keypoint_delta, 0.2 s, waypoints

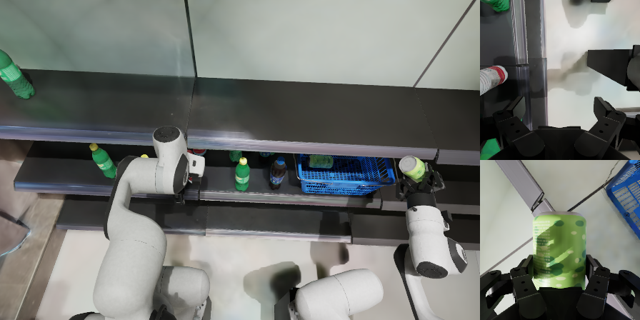R 590 809 480, 24 8 97, -59 81 7, 60. L -182 947 469, 0 100 -1, -4 -1 -100, 85. Camera 1250, 2 84 54, 100 -2 0

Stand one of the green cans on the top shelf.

R492448523479534503518461500
